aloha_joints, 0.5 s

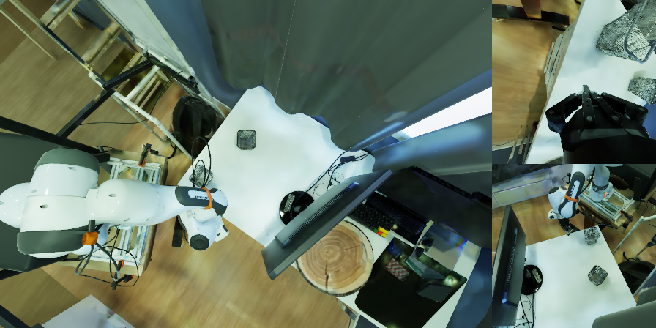R joints 37 20 -28 -145 72 150 -54, 421 80 87, 4 34 -94, 3 94 34, 0. Camera 543 128 1143, -2 16 -99, 99 13 0
[0.653, 0.347, -0.494, -2.532, 1.263, 2.612, -0.944, 0.00]

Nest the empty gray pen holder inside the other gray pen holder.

[0.863, 0.210, -0.565, -2.549, 0.872, 2.705, -0.451, 0.00]
